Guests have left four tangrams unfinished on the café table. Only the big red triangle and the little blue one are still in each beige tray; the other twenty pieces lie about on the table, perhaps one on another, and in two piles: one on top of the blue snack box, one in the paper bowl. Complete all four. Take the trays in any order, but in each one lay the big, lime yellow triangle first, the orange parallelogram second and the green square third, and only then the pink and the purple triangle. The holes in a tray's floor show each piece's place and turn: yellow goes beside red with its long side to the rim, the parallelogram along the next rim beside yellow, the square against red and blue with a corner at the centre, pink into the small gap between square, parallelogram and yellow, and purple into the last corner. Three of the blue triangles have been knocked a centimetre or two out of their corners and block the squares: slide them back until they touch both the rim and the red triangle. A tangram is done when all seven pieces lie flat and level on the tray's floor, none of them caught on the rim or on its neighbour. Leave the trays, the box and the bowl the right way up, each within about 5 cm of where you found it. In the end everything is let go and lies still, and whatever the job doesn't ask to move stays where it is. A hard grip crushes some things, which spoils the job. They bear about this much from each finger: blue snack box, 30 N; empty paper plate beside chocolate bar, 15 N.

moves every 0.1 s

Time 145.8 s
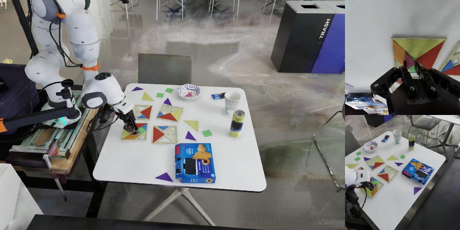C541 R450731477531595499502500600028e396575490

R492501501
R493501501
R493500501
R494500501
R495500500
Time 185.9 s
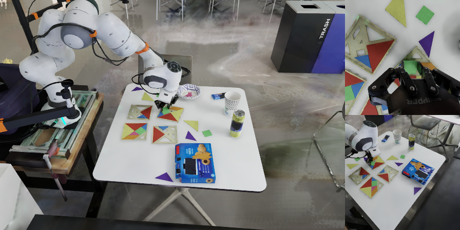C541 R486732523484595528589501546041e412590480

R504496502
R504496502
R504496502
R503497502
R501498502
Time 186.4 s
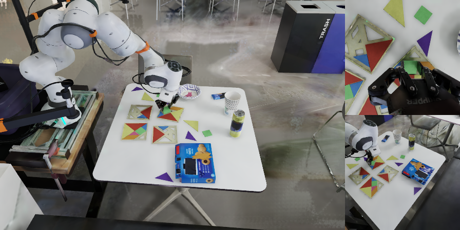C541 R487731524485595528589500546041e412590481

hold
hold
hold
hold
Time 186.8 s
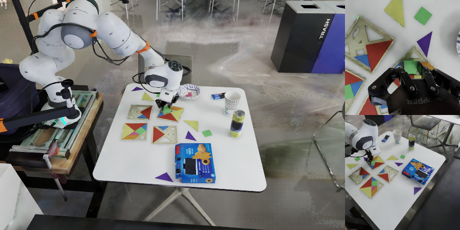C541 R487731524484595529589501546041e412590481

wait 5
R500500499
R500502499
R499502499
R499503498
R499502497
R499502496
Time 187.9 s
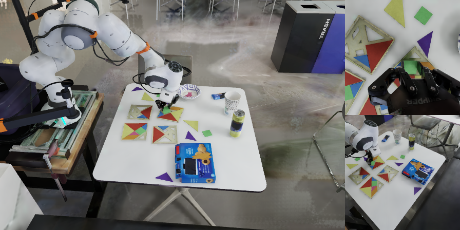C541 R487731524484594529589501546041e412591480

R499502495
R499501495
R499501495
R499501495
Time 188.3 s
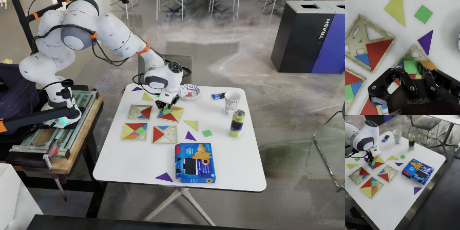C541 R487732523484594529589501545041e412591480

R499501496
R499501497
R498501498
R498501498
R498501498
R498501498
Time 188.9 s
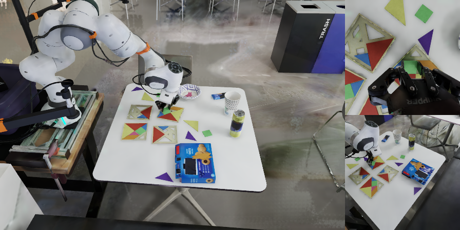C541 R487732522484594529589501546041e412591479

R498501498
R498501498
R498501499
R498501499
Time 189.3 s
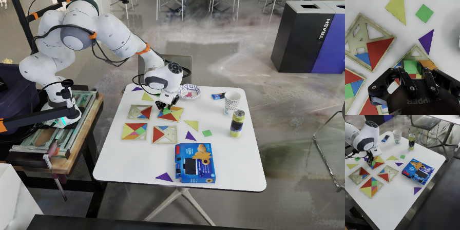C541 R487732522484594529589501546041e412591479

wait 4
R500500498
R500500498
R500500498
R500500497
R500500498
R500500498
R500500498
R500500498
hold
hold
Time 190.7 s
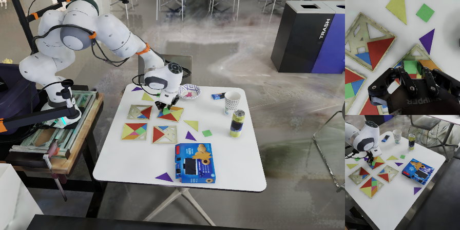C541 R487732521484594529589501546041e412591479

hold
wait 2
R500500500501500499507
R500500500501500499507
R500500500501500500507
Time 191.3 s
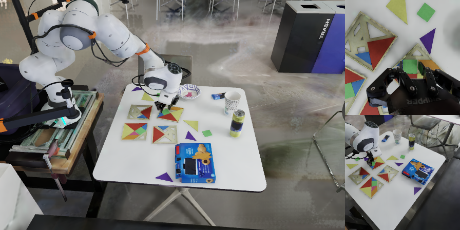C541 R486732521484594529589501546048e412591479

hold
R502498502
R502498503
R502498503
R502498503
R502498503
R502498503
R503491503500500500505
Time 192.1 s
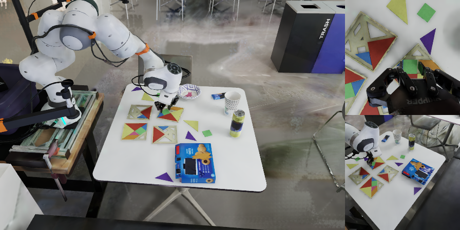C541 R487732521485594529588500547048e411591479

R504485503500499499505
R513477512500486495500
R520472520499473491500
R528475530498459487500
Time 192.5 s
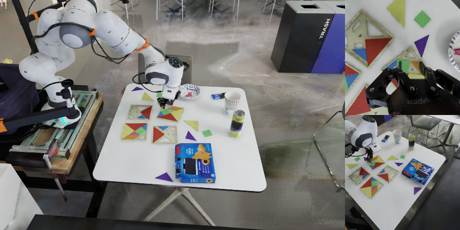C541 R491726526487595527580493560053e411589481

R534482536497449484500
R538492540496444484500
R541500542495441485500
R545506543495440487500
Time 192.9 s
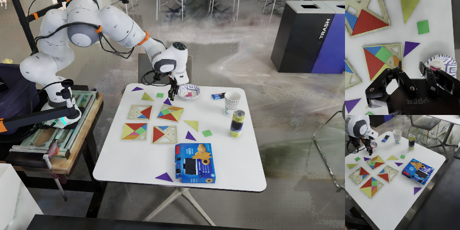C541 R501720538493598516532487594053e415591486

R547510543494439489500
R549512543494439491500e538543527
R551513543493439492500e537546531
R548517538493445494500
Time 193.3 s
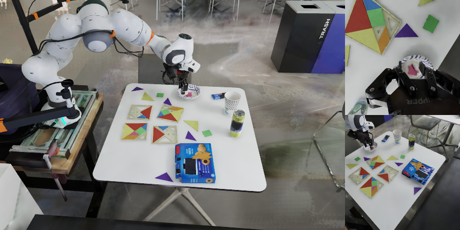C541 R513720552498600507468493595053e423599493

R544520532492451495500
R533524519494466497500
R525527509495479499500
R517523501497488500500
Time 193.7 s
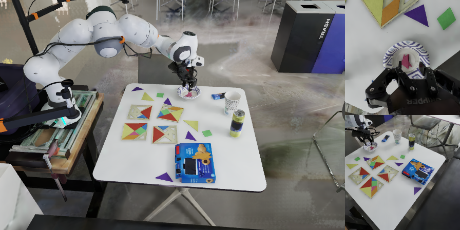C541 R521723560500600502437499578053e428608499

R512517497497493500500
R509512496498496500500
R506509496497498500500
R505508497
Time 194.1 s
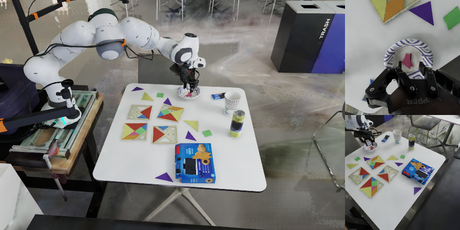C541 R522725559500600502434499575053e430610500

R504508497
R504508498
R503507499
R502504499
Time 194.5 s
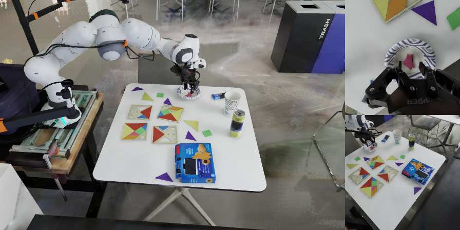C541 R523727559500600499434500575053e430612501

hold
hold
hold
hold
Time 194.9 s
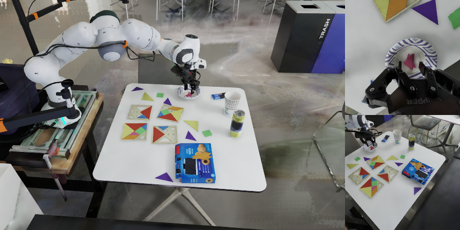C541 R523727559500600499434501575053e431613501

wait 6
R500503499500497500500
R503507498500494500500
R503510498500494500500
R502514498501496500500
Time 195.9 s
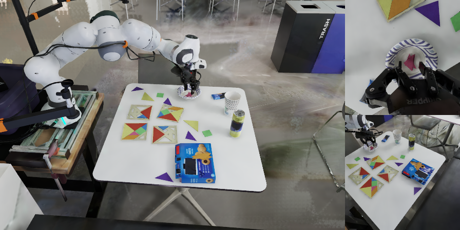C541 R523728558500600499430501572053e431613501

R503516499
R503516500
R505513502
R506510503
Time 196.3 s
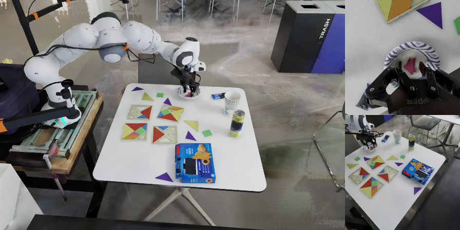C541 R522731557499600498430500571053e432614501

R507507503
R508506503
R508505503
R507505503
R507505503
R507505503
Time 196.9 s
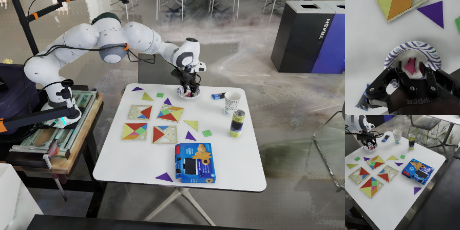C541 R523732557499600499430500571053e432615501

R506505503
R504504502
R503502502
hold
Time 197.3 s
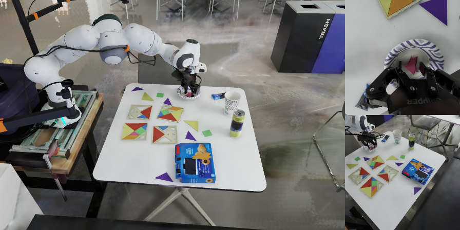C541 R524733558500600500430500571053e432616501

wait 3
R499499499
R499499499
R499499499
R499499499
R499499499
R499499499
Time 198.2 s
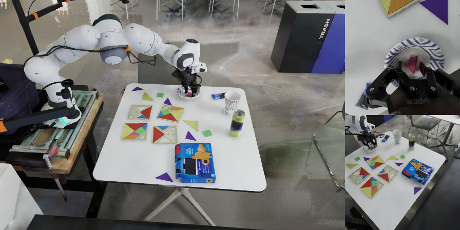C541 R524733558500600500429500571053e432617501

R499499499499500501473
R499499499499500501473
R498499499499500501476
R498499499499500501485
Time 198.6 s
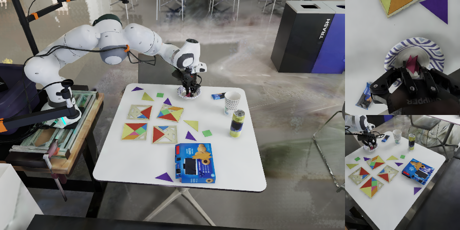C541 R525733558500600500429500571030e432617501

R498500499499500501494
R498500499
hold
hold
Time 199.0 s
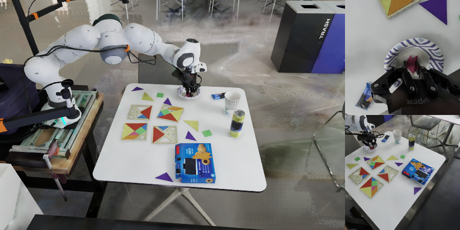C541 R524733558500600499429500571028e432616501

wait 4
R500493500
R501485500
R493471491501509502500
R485459482502517504500
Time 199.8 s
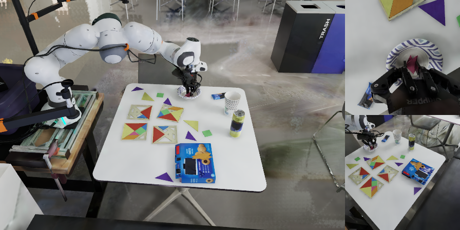C541 R524730557499600499432500573028e431614501

R468461465502531509500
R452469450502542513500
R440482440500549515500
R434491437499553517500
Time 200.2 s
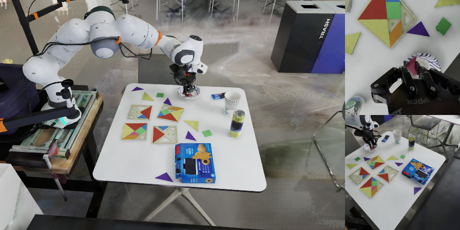C541 R515721543487599503467493594028e426605494

R431499438496554517500
R431503439494553518500e471465479
R441514451493544515500
R451521463493535512500
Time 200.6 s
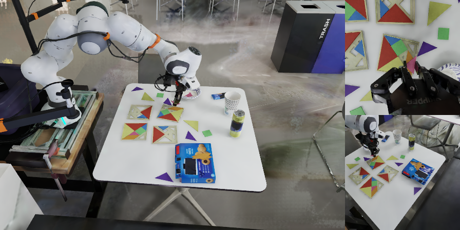C541 R499724524472596508517496599028e421598487

R466522482495522507500
R479521496497513503500
R489513504500506500500
R495508507501503499500
